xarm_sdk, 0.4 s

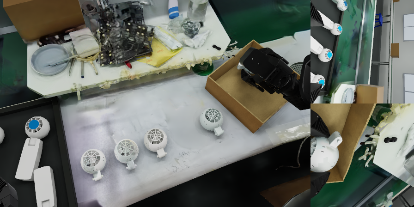R 371 -509 52, 68 -42 -60, 4 -80 60, 61. L 474 230 230, 95 -14 -27, -15 -99 -2, 94. Camera 173 49 730, 37 -32 -88, -65 -76 0
right.set_servo_cartesian([371.0, -508.9, 51.6, 134.9, -31.6, 30.4])
right.set_gripper_position(545)
left.set_servo_cartesian([474.1, 230.5, 229.7, -176.1, -74.4, -12.4])
left.set_gripper_position(850)

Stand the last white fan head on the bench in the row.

right.set_servo_cartesian([362.0, -502.6, 77.2, 134.6, -31.8, 30.5])
right.set_gripper_position(469)
